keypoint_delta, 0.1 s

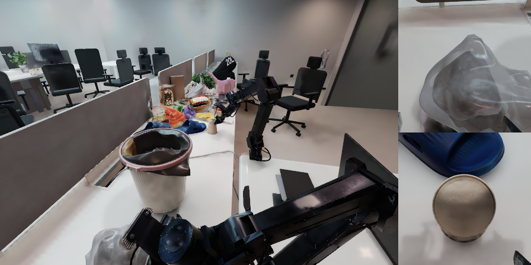R 133 496 1057, -54 79 29, 50 2 87, 87. L -135 415 196, -84 48 27, 31 0 95, 77. Camera 599, 0 49 87, 100 0 0

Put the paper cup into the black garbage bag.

R498493504492493504489490505 L518484495505501509499504499
